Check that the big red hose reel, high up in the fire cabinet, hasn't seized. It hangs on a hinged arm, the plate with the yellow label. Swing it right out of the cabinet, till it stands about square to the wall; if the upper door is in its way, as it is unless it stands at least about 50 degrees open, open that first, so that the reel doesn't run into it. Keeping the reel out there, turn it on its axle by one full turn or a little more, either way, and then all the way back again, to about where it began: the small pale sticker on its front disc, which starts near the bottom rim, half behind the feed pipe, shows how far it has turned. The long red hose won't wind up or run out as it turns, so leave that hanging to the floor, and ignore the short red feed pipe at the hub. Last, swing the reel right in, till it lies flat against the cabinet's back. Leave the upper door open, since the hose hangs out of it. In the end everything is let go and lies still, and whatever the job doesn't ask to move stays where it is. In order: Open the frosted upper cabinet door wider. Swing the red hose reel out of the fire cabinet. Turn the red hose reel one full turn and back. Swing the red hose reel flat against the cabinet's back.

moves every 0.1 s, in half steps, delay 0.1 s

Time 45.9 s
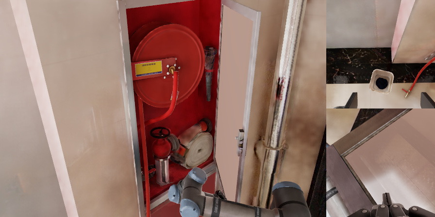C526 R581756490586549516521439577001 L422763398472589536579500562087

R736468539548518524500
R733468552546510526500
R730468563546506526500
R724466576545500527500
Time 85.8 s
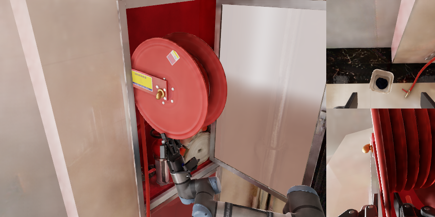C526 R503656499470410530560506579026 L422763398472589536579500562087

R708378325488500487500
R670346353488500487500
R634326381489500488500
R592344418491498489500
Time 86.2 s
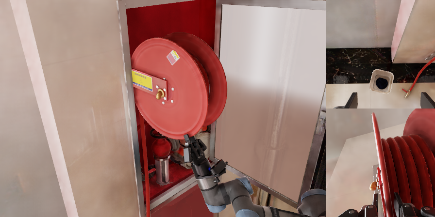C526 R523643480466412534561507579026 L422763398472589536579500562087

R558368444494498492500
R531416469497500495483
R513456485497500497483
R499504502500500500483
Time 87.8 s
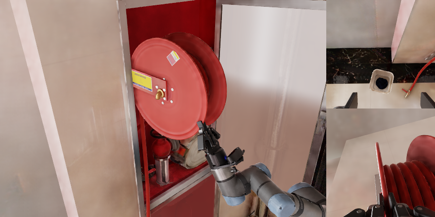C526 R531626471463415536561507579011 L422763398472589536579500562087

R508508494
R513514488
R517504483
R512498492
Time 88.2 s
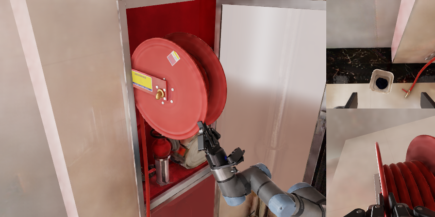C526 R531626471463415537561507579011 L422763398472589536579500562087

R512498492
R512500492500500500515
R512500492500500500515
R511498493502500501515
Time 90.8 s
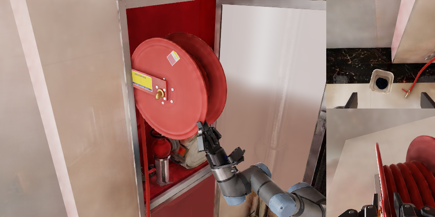C526 R531626471462415537561507579026 L422763398472589536579500562087

R500496500500500500483
R500500500500500500483
R499504502
R493516505502500501492
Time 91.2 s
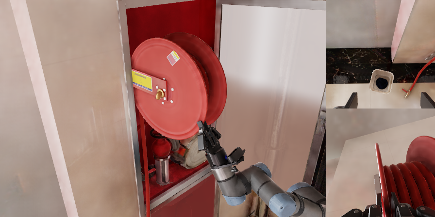C526 R531626471463415537561507579014 L422763398472589536579500562087

R491526508
R483548517
R475566526503500503500
R460592542505500504500
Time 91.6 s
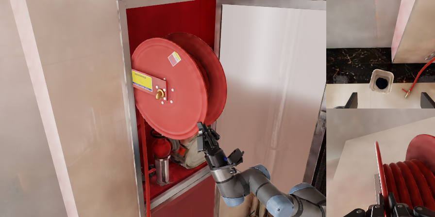C526 R530629472463414536561507579011 L422763398472589536579500562087

R448610556506500505500
R432618571506500505500
R420620582506500505500
R409612593506500505500
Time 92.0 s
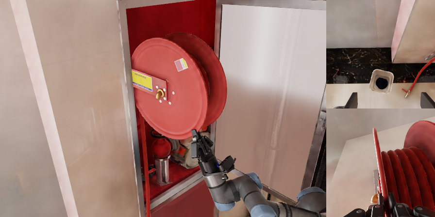C526 R524641479466412534561507579011 L422763398472589536579500562087

R399602601506500505500
R392588610506500505500
R386576613506500505500
R381556620506500505500
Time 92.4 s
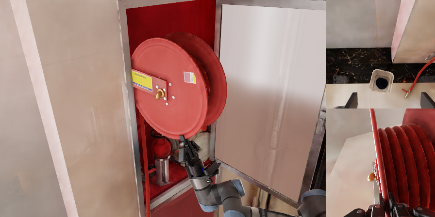C526 R512652490468410531561506579011 L422763398472589536579500562087

R377542621506500505500
R383520614505500507500
R391506607505500507500
R411496587505500504500
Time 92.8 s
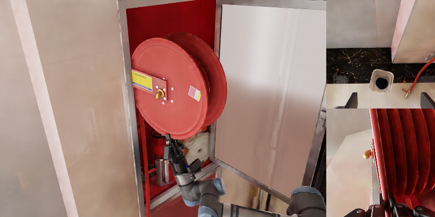C526 R499656502470409529560506579011 L422763398472589536579500562087

R429488569
R465494533502500501515
R497500503500500500515
R547512456497498497515
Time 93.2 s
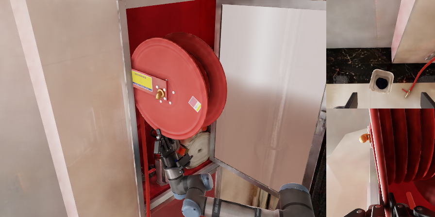C526 R491655511472408528560505579011 L422763398472589536579500562087

R587522419494498495515
R641504373492500491507
R683484338491500489500
R701430327489500488500
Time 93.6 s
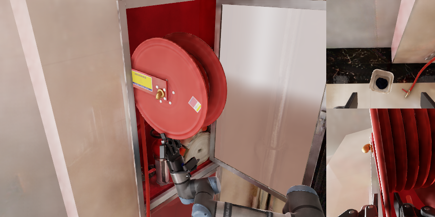C526 R502656499470409530560506580026 L422763398472589536579500562087

R708382325488500487500
R670348353488500487500
R634328381489500488500
R592344418491500489500
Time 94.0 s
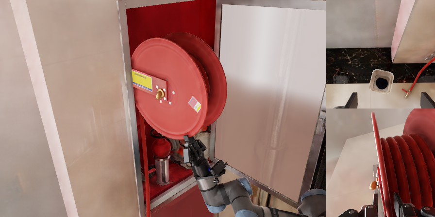C526 R524641478465413534561507579026 L422763398472589536579500562087

R558368444494500492500
R531414469494500495483
R513454485497500497483
R499500502500500500483
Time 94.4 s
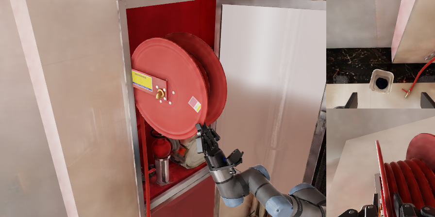C526 R531627471463415536561507579026 L422763398472589536579500562087

R488536514
R473576532505500504492
R457608548505500504500
R440624565506500505500
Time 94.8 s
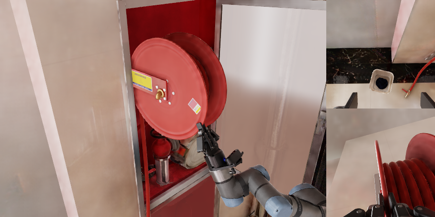C526 R529631473464414536561507579011 L422763398472589536579500562087

R426630579506500505500
R413624591506500505500
R402616601506500505500
R393602609506500505500
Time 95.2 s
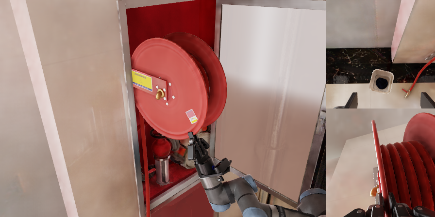C526 R522644481466412533561507579011 L422763398472589536579500562087

R385588615508500506500
R380570621508500506500
R373554626508500506500
R378532620506500505500
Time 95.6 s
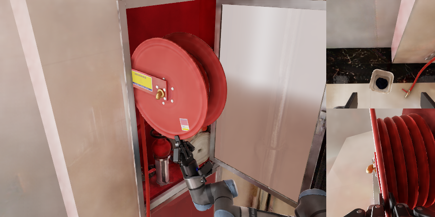C526 R507655495469410530560506579011 L422763398472589536579500562087

R383514614505500507500
R406500590503500505500
R424492572
R449492548
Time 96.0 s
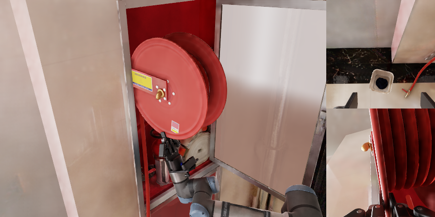C526 R495656506471408528560506580011 L422763398472589536579500562087

R470494530
R483496517
R491498508
R495500506
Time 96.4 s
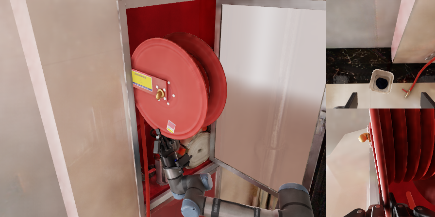C526 R490655511472408528560506580011 L422763398472589536579500562087

R497500503
hold
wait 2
R500502500501500498526
R501502498501502498526
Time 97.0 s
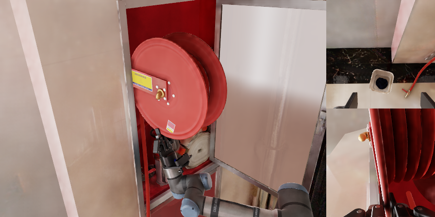C526 R490655511472408528560506580011 L422763398472589536579500562087

R524506478502510494526
R545510456504518493526
R583504420502522488517
R613498391502524486500
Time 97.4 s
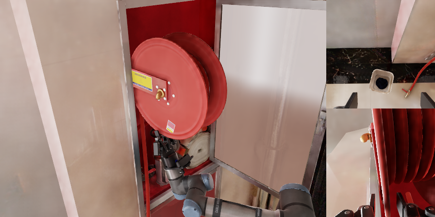C526 R493656508471409528564504577037 L422763398472589536579500562087

R619484402501518490500
R614472423502514494500
R585474454501508498500
R558480478
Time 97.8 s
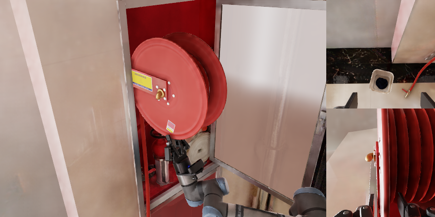C526 R507654497470410530569501572037 L422763398472589536579500562087

R538488495502498501500
R527496505
R526498516499492504500
R529500524499488504500
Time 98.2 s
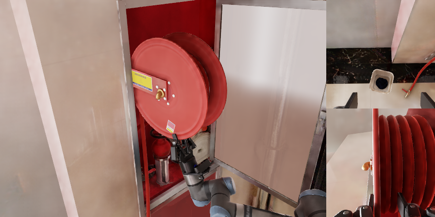C526 R511652496470409529569500572037 L422763398472589536579500562087

R537500539496484507500
R544500550495480509500
R554500569493474512500
R560502584491470514500
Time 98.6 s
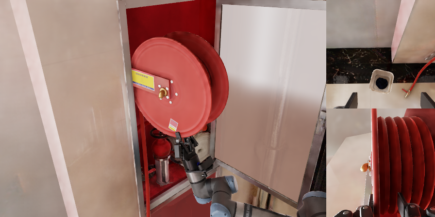C526 R515652501470409529563504577037 L422763398472589536579500562087

R566500608487462515500
R571500627486456517500
R568500643483452517500
R566500655480448517500
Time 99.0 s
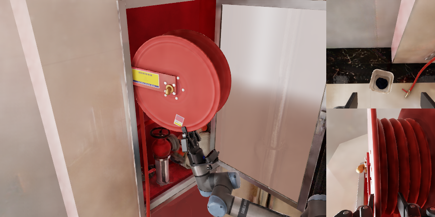C526 R521653512471409529552510585037 L422763398472589536579500562087

R555500661479448516500
R548500666479446516500
R535500670477446515500
R525500672476446513500
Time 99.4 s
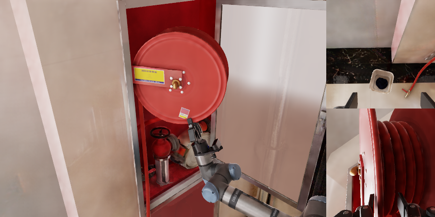C526 R528653534471409530528522593037 L422763398472589536579500562087

R514500673475446511500
R502500674474446509500
R488500673475444508500
R478500672474444507500
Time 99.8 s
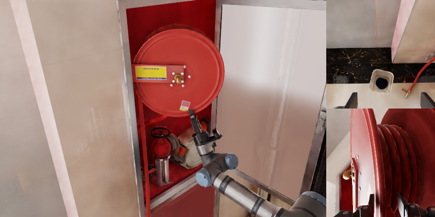C526 R529653555467411533505533594037 L422763398472589536579500562087

R465500669473444504500
R455500666472444502500
R445500655473446501500
R441502644474450499500
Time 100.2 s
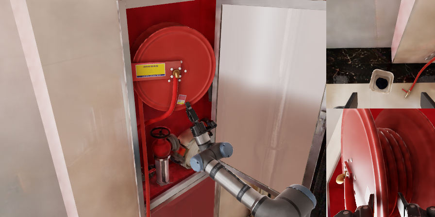C526 R524653575461415534483543589037 L422763398472589536579500562087

R440502624479454498500
R441502610480460496500
R444500591484464497500
R448500577485470496500
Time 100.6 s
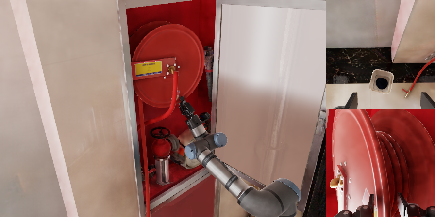C526 R518653589454418534469550581037 L422763398472589536579500562087

R458500559488476498500
R466500547491480498500
R477500530494488498500
R486500520496492499500
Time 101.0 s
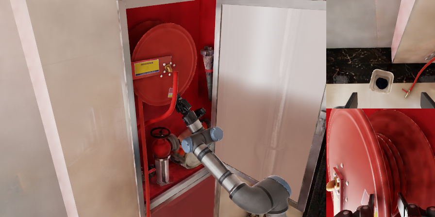C526 R512653597449420532460555573037 L422763398472589536579500562087

R492500509
R496500505
hold
hold
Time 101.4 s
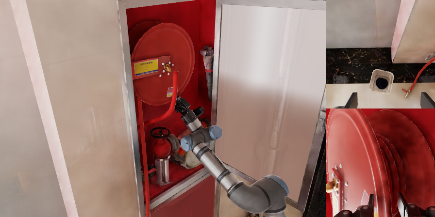C526 R511653598448421532459556572037 L422763398472589536579500562087

hold
hold
R509510492502500501520
R520522485502500501520
R538546474500502500520
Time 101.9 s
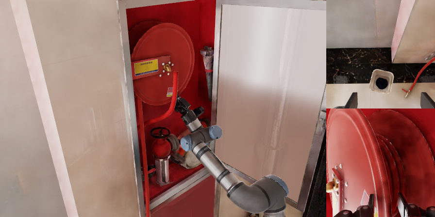C526 R511654599448421532459556572037 L422763398472589536579500562087

R555564460500502500520
R573596447500502500511
R590624437
R602644432502500501532
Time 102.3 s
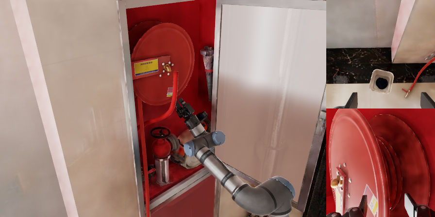C526 R518663594448421533459556572057 L422763398472589536579500562087

R607654428503500500532
R602646432503500500532
R592634437501500498532
R575608448500500500522
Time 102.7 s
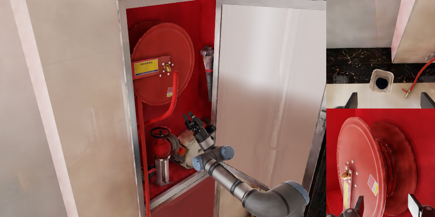C526 R530681587448421532459556572081 L422763398472589536579500562087

R559586458500500500507
R540556471
R525532479
R516516487
